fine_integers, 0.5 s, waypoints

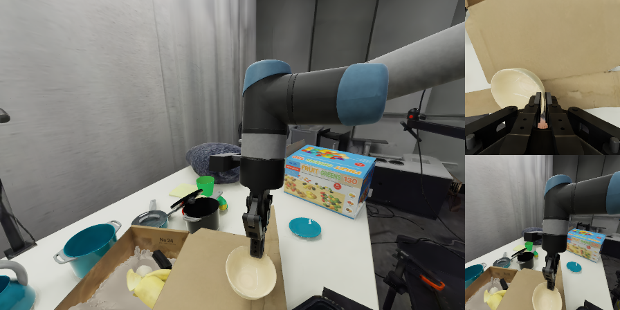R 504 202 183, -8 25 -97, 20 -95 -26, 5. Camera 394 445 444, 51 -79 -33, -84 -54 -2
50366,20194,18326,-28677,-3006,776,514

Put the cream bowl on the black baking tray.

37516,14107,13022,-27870,1690,3415,0
